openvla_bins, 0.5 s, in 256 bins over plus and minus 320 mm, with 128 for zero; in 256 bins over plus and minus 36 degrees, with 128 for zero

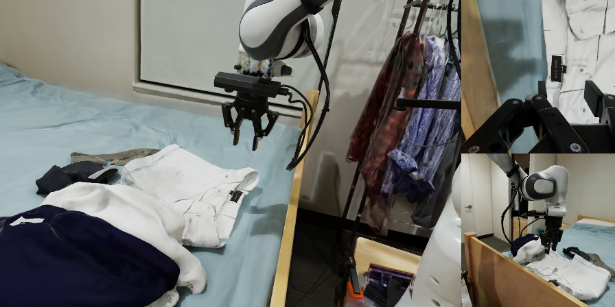R 37 -25 808, -11 91 40, -93 -24 28, 46. Camera 522, 11 -91 -40

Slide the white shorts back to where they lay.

128 128 128 128 128 128 128
